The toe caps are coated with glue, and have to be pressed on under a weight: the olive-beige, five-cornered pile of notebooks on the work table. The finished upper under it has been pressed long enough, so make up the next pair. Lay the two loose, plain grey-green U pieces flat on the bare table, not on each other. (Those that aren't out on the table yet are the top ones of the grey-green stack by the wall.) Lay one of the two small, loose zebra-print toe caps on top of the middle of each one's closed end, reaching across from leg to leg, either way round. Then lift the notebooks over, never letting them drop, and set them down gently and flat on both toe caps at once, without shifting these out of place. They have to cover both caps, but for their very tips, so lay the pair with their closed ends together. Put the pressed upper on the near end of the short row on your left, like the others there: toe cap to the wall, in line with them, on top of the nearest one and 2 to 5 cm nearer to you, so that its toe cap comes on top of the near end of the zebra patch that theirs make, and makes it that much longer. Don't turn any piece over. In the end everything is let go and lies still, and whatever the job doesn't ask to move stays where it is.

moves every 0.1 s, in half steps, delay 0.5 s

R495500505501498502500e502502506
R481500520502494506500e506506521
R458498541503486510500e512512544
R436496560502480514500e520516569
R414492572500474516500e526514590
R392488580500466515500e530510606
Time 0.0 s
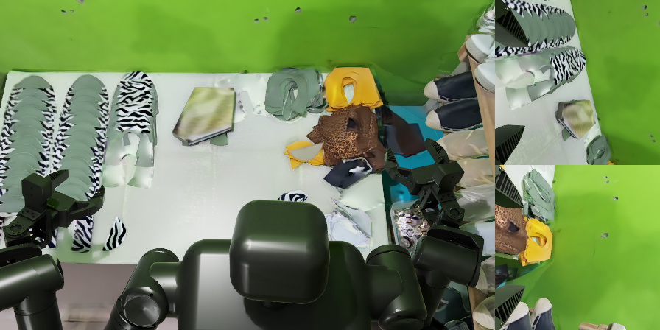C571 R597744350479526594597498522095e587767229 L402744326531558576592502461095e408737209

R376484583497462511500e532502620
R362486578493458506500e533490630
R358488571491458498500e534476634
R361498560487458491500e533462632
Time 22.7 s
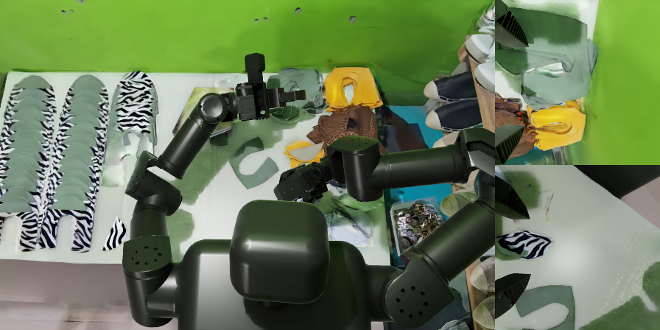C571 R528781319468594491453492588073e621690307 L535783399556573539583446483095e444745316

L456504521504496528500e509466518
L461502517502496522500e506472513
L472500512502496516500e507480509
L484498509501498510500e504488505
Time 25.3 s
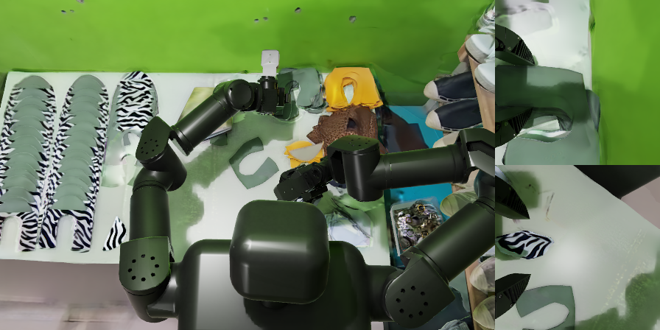C571 R528781319468594491453492588073e621690307 L521796405515590541599488489056e450729326

L501472487
L501474483
L503474482
L503476482e482490501
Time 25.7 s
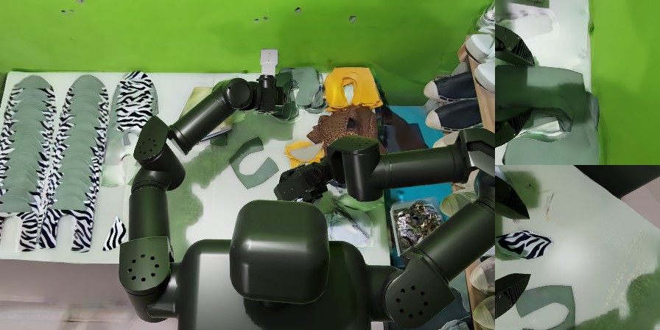C571 R528781319468594491453492588073e621690307 L520793405515590541599489489056e448728326

L504478484e482486503
L500488494
L501496498
hold
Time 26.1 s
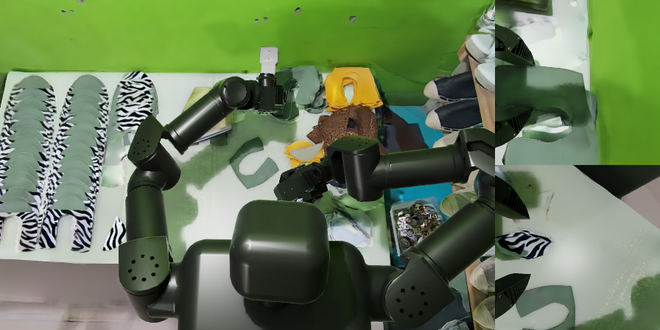C571 R528781319468594491453492588073e621690307 L520787402514590541599489489056e446728326

hold
hold
L493500491500506500490
L483500484499510502490
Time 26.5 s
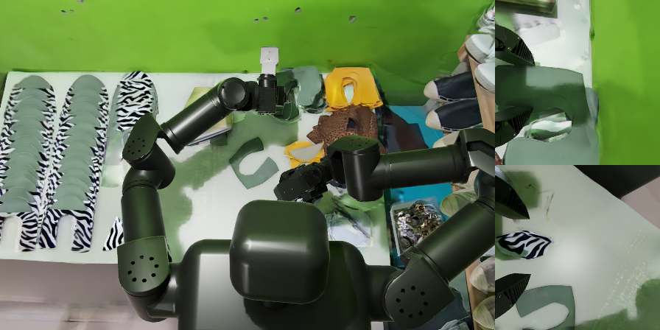C571 R528781319468594491453492588073e621690307 L520785400515590541599489489056e443726326

L478500481499512502490
L480498481501512502490
L483498484500510500490
L484500482498510501490
L482500480499512502490
L480500481501512502490
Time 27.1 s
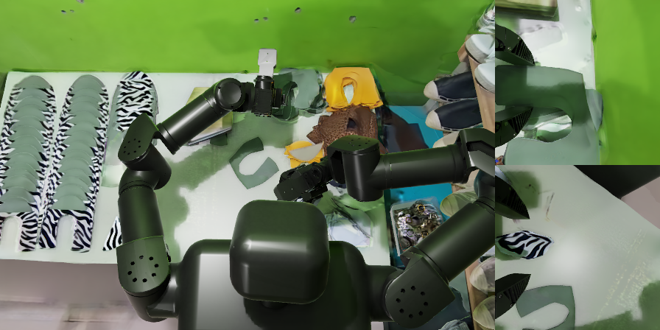C571 R528781319468594491453492588073e621690307 L517785397516590539598490484056e440726326

L478498481501512502490
L478498479499512502490
L478500479499512502490
L488498487500508500490
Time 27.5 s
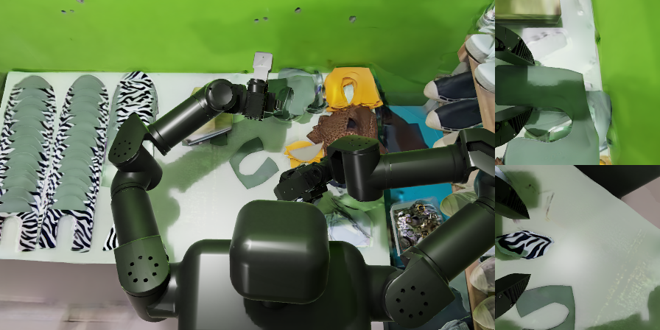C571 R528781319468594491453492588073e621690307 L513785393518591538597490476056e435726325

L486500487500508500490
L483500484501512502490
L476500482501512502490
L478498481501512502490
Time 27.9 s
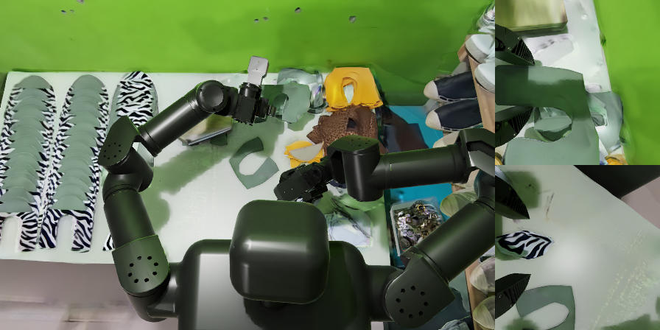C571 R528781319468594491453492588073e621690307 L509785389520591535594492468056e430725324

L478498481501512502490
L480498481501512502490
L487498489501508502490
L487496489501508502490
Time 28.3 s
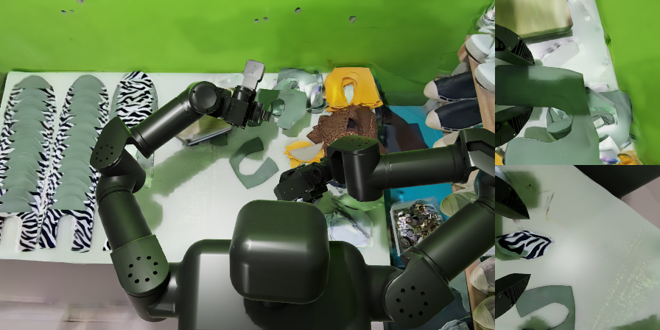C571 R528781319468594491453492588073e621690307 L505785386522592534592492461056e425724322

L481496485500510500490
L476498482501512502490
L479498483501512502490
L480498481501512502490
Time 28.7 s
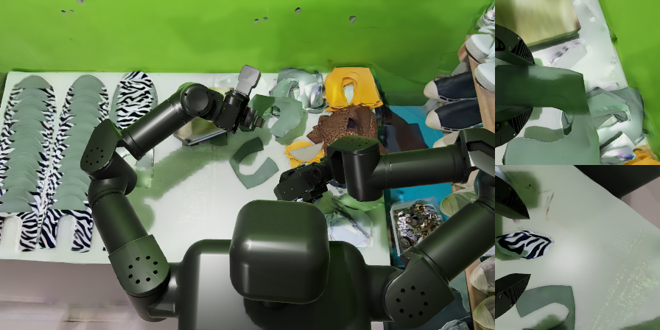C571 R528781319468594491453492588073e621690307 L501785382523592532589493455056e421723321

L477498484501512502490
L487498489501508502490
L487496489501508502490
L483496484501510502490
